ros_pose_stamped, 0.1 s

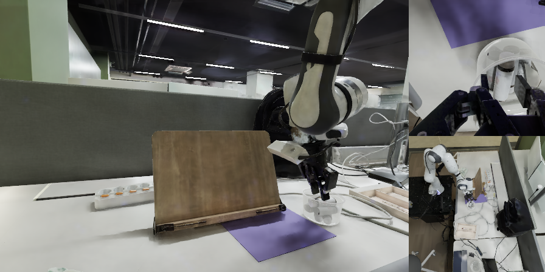R 432 -245 92, -5 -32 -95, 97 -22 3, 38. Camera 40 293 311, 92 -38 -11, -38 -92 4
pose: {position: {x: 0.4322, y: -0.2450, z: 0.0919}, orientation: {x: 0.773, y: 0.613, z: -0.119, w: 0.111}}
gripper: {position: 0.0379}

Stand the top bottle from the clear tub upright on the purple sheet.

pose: {position: {x: 0.4428, y: -0.2520, z: 0.0684}, orientation: {x: 0.775, y: 0.609, z: -0.117, w: 0.118}}
gripper: {position: 0.0377}
